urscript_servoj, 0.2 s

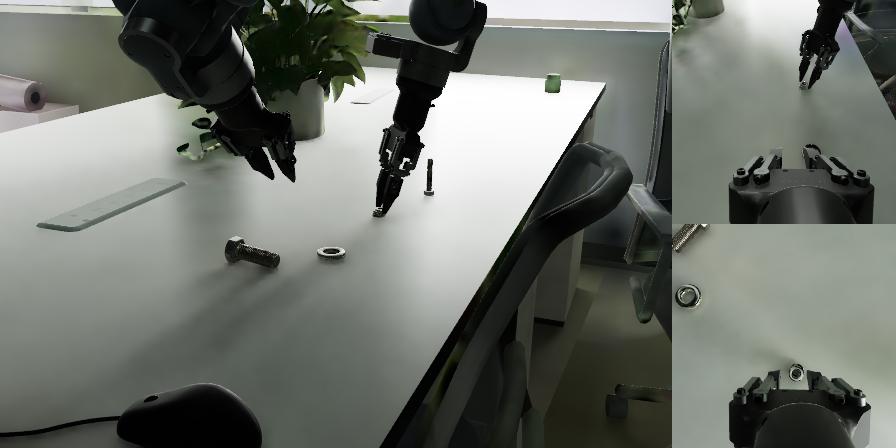R joints 44 58 -113 101 122 -22 19, 474 -130 21, 22 16 -96, 57 -82 -1, 33. L joints -37 -44 98 -76 -63 -7 51, 519 120 119, -1 -70 -71, -100 1 0, 27. Camera 101 953 355, 36 -88 -31, -92 -38 0
servoj([0.7688, 1.0177, -1.9711, 1.7543, 2.1326, -0.3824, 0.3395]) # right
rq_move(174) # right
servoj([-0.6390, -0.7747, 1.7112, -1.3218, -1.1079, -0.1137, 0.8901]) # left
rq_move(187) # left

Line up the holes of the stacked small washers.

servoj([0.7978, 1.0276, -2.0012, 1.7186, 1.9705, -0.4323, 0.1801]) # right
rq_move(173) # right
rq_move(189) # left
